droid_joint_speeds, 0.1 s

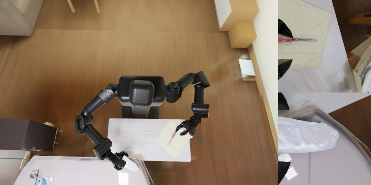R joints -53 -48 56 -106 -40 59 32, 506 -128 119, 26 51 -82, 89 -46 0, 94. L joints 57 43 52 -142 45 56 -42, 256 331 139, 41 -53 -74, -56 -79 26, 42. Camera 401 -15 1595, -33 0 -94, -1 100 0

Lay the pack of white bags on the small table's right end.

[0.03, 0.01, 0.02, 0.03, 0.02, -0.05, -0.01, 0.00, 0.00, 0.00, 0.00, 0.00, 0.00, 0.00, 0.00, 0.55]
